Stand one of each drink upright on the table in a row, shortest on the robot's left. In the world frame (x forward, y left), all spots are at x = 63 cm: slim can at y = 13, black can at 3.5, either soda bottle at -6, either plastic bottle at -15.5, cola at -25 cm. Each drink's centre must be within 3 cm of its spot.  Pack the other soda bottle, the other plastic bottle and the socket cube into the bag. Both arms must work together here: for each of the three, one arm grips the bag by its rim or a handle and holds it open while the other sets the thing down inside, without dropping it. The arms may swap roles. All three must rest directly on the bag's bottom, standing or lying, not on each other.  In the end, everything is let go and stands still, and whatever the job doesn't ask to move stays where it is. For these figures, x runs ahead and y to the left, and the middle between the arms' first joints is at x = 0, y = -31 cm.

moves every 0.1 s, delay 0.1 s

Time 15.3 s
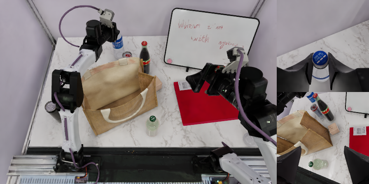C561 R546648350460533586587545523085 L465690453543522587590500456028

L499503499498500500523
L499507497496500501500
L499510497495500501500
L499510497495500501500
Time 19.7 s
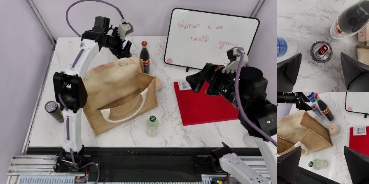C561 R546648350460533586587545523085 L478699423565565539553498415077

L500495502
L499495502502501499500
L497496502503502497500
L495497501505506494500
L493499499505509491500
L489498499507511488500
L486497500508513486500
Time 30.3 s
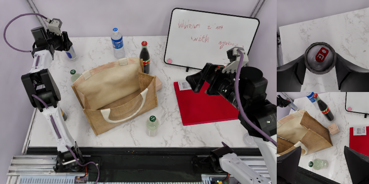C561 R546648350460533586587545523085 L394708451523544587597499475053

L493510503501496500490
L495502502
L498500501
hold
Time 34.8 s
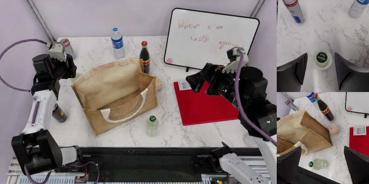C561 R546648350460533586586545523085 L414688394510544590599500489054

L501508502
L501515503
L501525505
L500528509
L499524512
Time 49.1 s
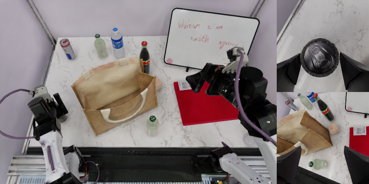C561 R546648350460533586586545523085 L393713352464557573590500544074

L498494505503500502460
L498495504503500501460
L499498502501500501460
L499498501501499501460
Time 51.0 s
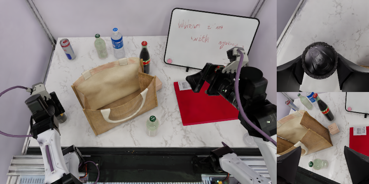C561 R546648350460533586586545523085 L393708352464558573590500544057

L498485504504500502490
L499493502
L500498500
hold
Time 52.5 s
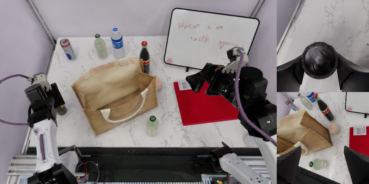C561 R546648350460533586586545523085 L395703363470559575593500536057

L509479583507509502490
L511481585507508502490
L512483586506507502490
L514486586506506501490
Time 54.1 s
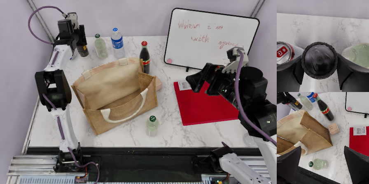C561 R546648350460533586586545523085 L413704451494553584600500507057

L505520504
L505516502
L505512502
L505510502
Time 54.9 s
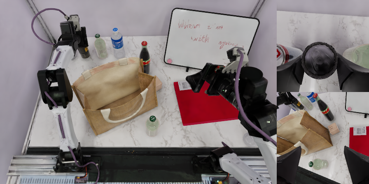C561 R546648350460533586586545523085 L413709452494555584600500506057

L506512500
L505511500
L504507500
L501503500
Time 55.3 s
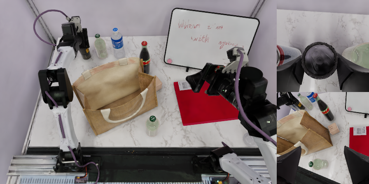C561 R546648350460533586586545523085 L414711452495555583600500506057

L499503499
L498503498
L499503498
L499503498
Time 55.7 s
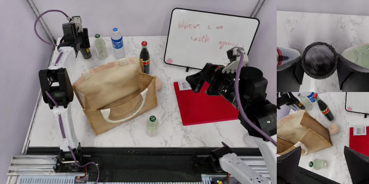C561 R546648350460533586586545523085 L415711453495554584600501505057

L499503498
L499503498
L499503498
L499503498
L499503498
L500502498499500500521
L500502498499500500521
L500502498499500500521
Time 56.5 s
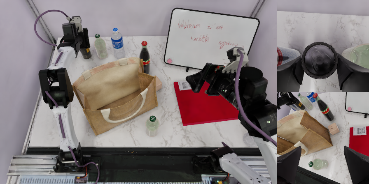C561 R546648350460533586586545523085 L415711453495554584600501505066

L500504497
L500504496
L500504497
L500504497
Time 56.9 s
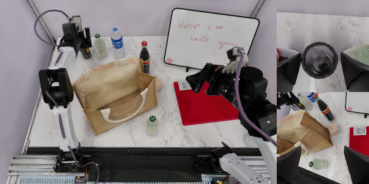C561 R546648350460533586586545523085 L415711453495553584600501505078

R497501505501499499500 L500498495
R494502509501498499500 L501494492
R487505522503495497486 L501486487
R481507532506493496486 L501476483
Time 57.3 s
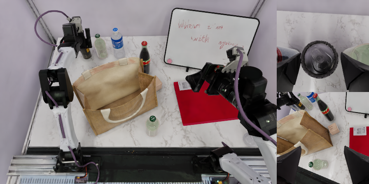C561 R546648351460533586587545523083 L415712452495555584600501505078

R471511547509490494474 L501462479
R464513556512487493484 L501451479
R457511564517485493487 L505451476
R453509568521483493500 L509459474
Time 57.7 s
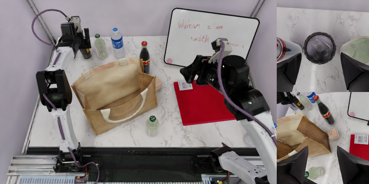C561 R538655365456533583587539530056 L415706448495555583600501505078

R451509569525483494500 L519475468
R450502567529483496500 L529485465
R450500566531484497500 L533490466
R450501565532485498500 L531488471
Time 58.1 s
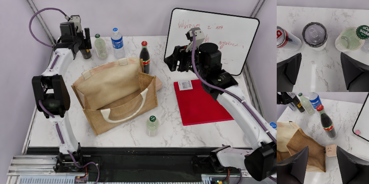C561 R525665387446526580584528547055 L421700439496556583600501504078

R453501557531487499500 L520485480502498499500
R457497550531488500500 L511484486503497499500
R463489538529490501500 L504485494504496499500
R468481531528492502500 L501487497503497499500
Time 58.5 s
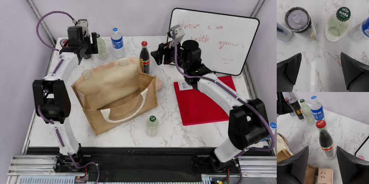C561 R513676405438515577579515560055 L428700432497557582600501503078

R475474522525494503500 L501487500504498499500
R480471516521495503500 L501486500504498499500
R486472508516496502500 L500486500504498499500
R491475504512497502500 L501485501504498499500
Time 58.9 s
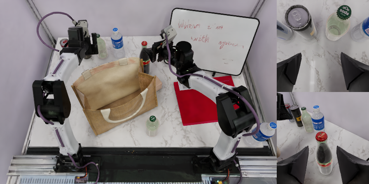C561 R506677413434502575575506565055 L428700431496558582600501504078

R493479501509498501500 L501486501504499500500
R494483500507498501500 L501489501503499500500
R494486500506498501500 L500493501
R494487500505498501500 L500498501
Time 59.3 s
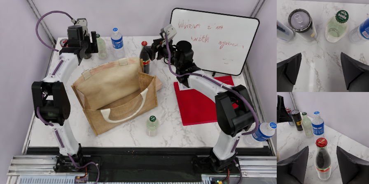C561 R506674413434498575575503566055 L428697431495555583600501505078

R495489500504498500500
R497494500
hold
R500502500
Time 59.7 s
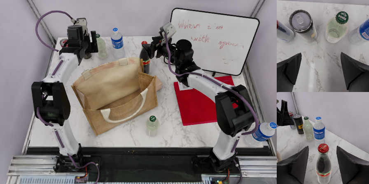C561 R504670413432494574574501568055 L428696431495555584600501506078

R500503500
R501503500
R501502500
R501502500
R501502500
R500502500
R500502500
R501502500
R501502500 L500502500
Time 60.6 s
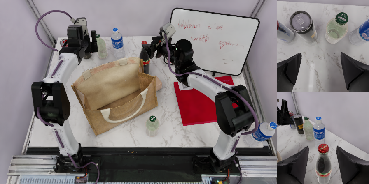C561 R504671413432494573573500568055 L428696432495554584600501506078

R500502500 L500503500
R500502500 L500504499
L500504499
L500504499
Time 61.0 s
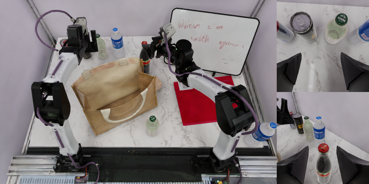C561 R504671413432495573573501568055 L428695432495554584600501506078

L500504499
L500504499
L500504499
R498504503 L500504499
R496507506500501501500 L500504499
R491514512 L500504499
R487517516 L500504499
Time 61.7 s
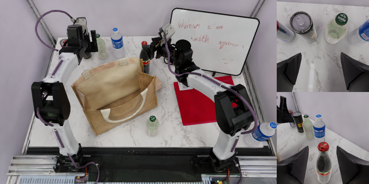C561 R504674414432497573573501568055 L428695432495554584600501506078

R486514517 L500503500
R487510516503501502500 L500503500
R491502513504501502500 L500503500
R493495511505502503500 L500502500
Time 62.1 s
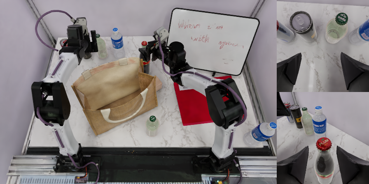C561 R499683418431500573573503569055 L428696432495554584600501506078

R496490507506502503494
R498488504505501503494
R499487503505501503495
R500488503504501502500
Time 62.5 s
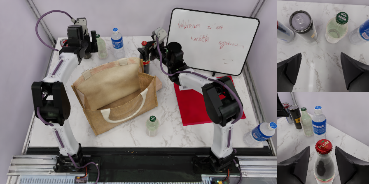C561 R498685420432499573573502568049 L428696432495555584600501506078

R500488503504501502500
R500489503504501502500
R500491502503501502460
R500494502502501501460
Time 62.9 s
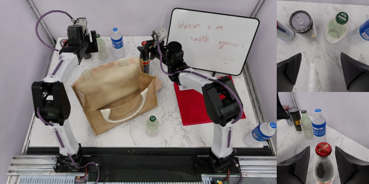C561 R498682420432497573573502568044 L428696432495555584600501506078

R500498501501501501463
R500499500501500501475
R499499500501500501475
R499499500501500500475
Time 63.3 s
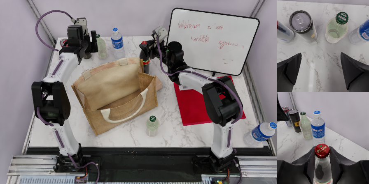C561 R498682421433496574574501568026 L428696432495555584600501506078

R500494500
R500490500
R499482499
R500474500
R500471499
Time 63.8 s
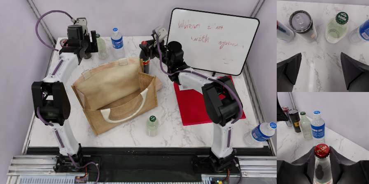C561 R498682421433497574574501567026 L428696432495555584600501506078

R501468498
R501469497503500502490
R501469497504500503490
R502469496505500503490
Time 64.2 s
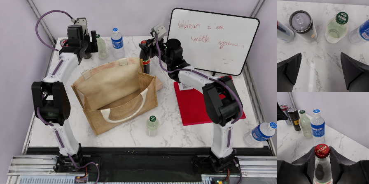C561 R498682422433500574574502567026 L428696432495555584600501506078

R502468496505499503490
R502469496505499503490
R502469496505499503490
R502469496505499503490
R502470496505500503490
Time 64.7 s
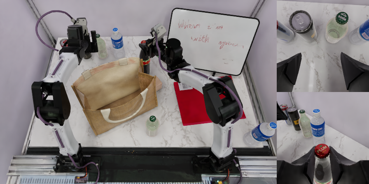C561 R498682422433501574574503567026 L428696432495555584600501506078

R502470497506500503490
R502471497506500503490
R501471499507500504490
R501472500508500504490
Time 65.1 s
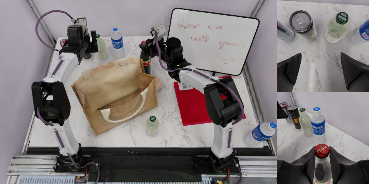C561 R498682421433504574574503567026 L428696432495555584600501506078

R500472501508500504490
R500473501508500504490
R500475501508500504490
R500478501507500504490
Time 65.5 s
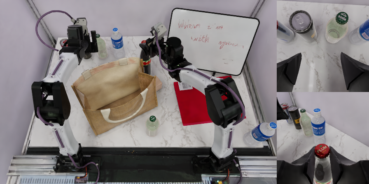C561 R498680421433503574574503567026 L428696432495555584600501506078

R500484501506500503490
R500490501504500502490
R499495501
R499497501
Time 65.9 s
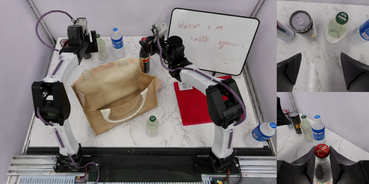C561 R498676421433498574574502567026 L428696432495555584600501506078

R499497501
R500497501
R500497501
R500497501
R499497501
R499497501
R499497501
R500497501
R500497501
R498495505
R496494508502501501490
R493491516502503501490
R491494523501505501490
R487503533499507500490
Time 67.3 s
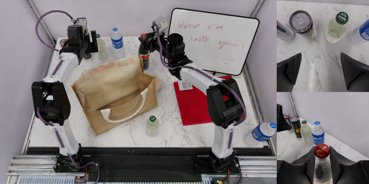C561 R497669422433493574574500567026 L428696432495555584600501506078

R484515541496509498490
R481530547493511497490
R480538550491513496490
R483543547491513495490
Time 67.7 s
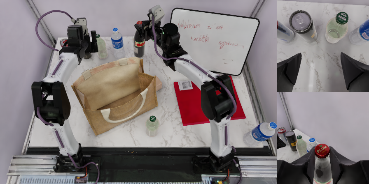C561 R493661433438487577578500562026 L428696432495555584600501506078

R485543543492513495490
R489540535493511495490
R492537530494510496490
R494535523495508496490
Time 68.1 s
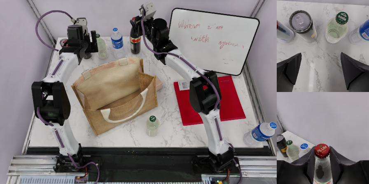C561 R488666445445491583584502555026 L428696432495555584600501506078

R494535519496507496490
R495538514496505496490
R495542510496504496490
R496543507497503496490
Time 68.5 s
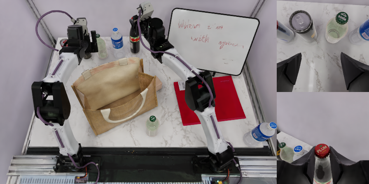C561 R488670449450493586586502550026 L428696432495555584600501506078

R496542505497502496490
R496540504498502497490
R496541503498501497490
R496541503498501497490
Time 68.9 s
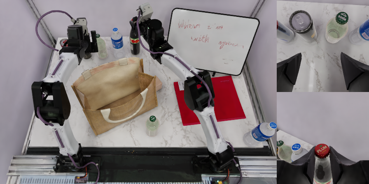C561 R488673450451494587587502550026 L428696432495555584600501506078

R496540503498501496490
R496537503498501496490
R496535503498501497490
R496534503498501497490
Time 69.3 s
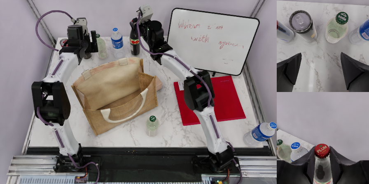C561 R487674450451494587587502550026 L428696432495555584600501506078

R496535503498501497490
R497533503498501496490
R497526502498501497490
R499510501
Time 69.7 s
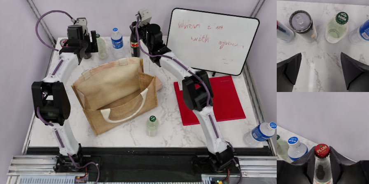C561 R487681450451496587587501549026 L428696432495555584600501506078

R501504500
R501503501
R501503501
R501504500
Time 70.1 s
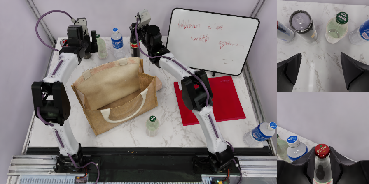C561 R486682450451495587587501549026 L428696432495555584600501506078

R501503500
R501503500
R501503500
R501503500
R501503500
R501503500
R501503500499500499527
R501503500499500499527
R501503500499500499526
R500513500495500498500
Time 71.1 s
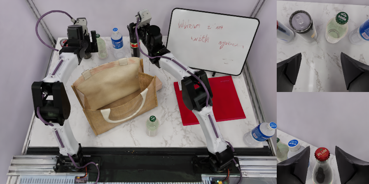C561 R486678451452490587587500549051 L428696432495555584600501506078

R500520500492500496500
R500521500492500496500
R500521500492500496500
R502514496493500497500 L500497495499502499496
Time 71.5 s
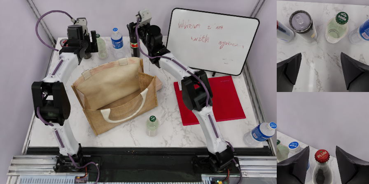C561 R486678451452489587587500549052 L428696432495555584600501506078

R504507493494500497500 L500493491498503499500
R509493485495500498500 L500484480496506498486
R513480478496500499500 L500474470495509497488
R518467466496498499500 L498457455494513496474
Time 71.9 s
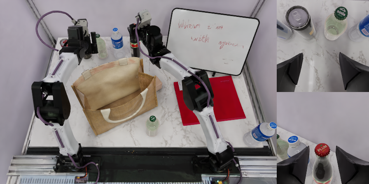C561 R487680449451495587587500549052 L429698429498559581600500503067

R520459458496497499500 L497440444495515495482
R522464442492493496500 L499431433495518494486
R522473431488489494500 L502433426494520494500
R521489421485485491500 L505446419491522494500
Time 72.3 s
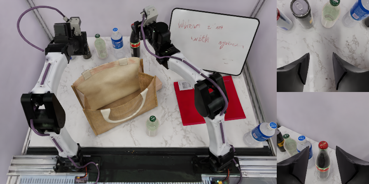C561 R494665435450497586586499550052 L427683416509562578600495492045

R520502417483482489500 L507458415489523495500
R520516416481481487500 L509473416487523496500
R520525416480480486500 L510481419487523497500
R520533416481480485500 L511490423488523499500
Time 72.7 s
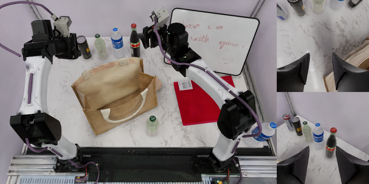C561 R501654409438507578578499562052 L426669396524567570597490476044

R520536414482479484500 L511496425488523500500
R518539414483479484500 L510501432490522501500
R517541416484478485500 L510503438491520501500
R513545423485479486500 L508503451493517501500
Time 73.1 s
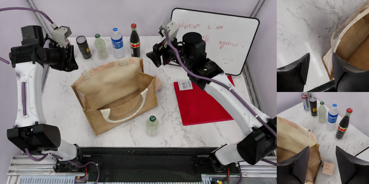C561 R508654384427521565566498575052 L426667378534574557591488461044

R510548430485480486500 L508503460494514500500
R505552437486480486500 L507503472496510499500
R503554440487480487500 L506502480497507498500
R499561437488478486500 L506500485499504497500
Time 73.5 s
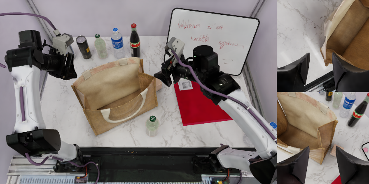C561 R513660364420532552554497584052 L427668370538578550587489451044

R499564434488476486500 L506499487499503497500
R497565435489474486500 L506499488499503497500
R497564438490474487500 L506500489499502497500
R497559447491477488500 L505501490499502497500
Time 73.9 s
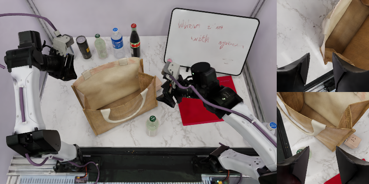C561 R513673346416543533535497594052 L427668369539578549586489450044

R498553454492479490500 L504501493
R499542465493483492500 L502501497
R499534473494487493500
R499526481494491495500
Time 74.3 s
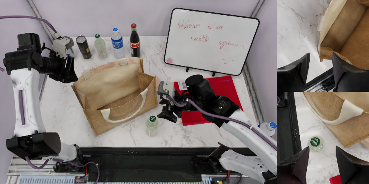C561 R512684334415550518519497598052 L428668366542577548585487449044

R499521486493493496500
R500519489493495496500
R500518490493495496500
R500518491493496496500
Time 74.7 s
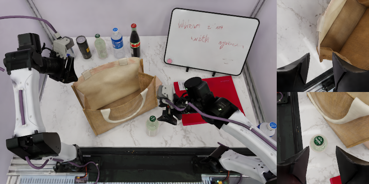C561 R512685332415550515515496599052 L428668366542577548585486449044

R500518491492496496500
R500517492493497496500
R500514494494498497500
R500508496497499498500
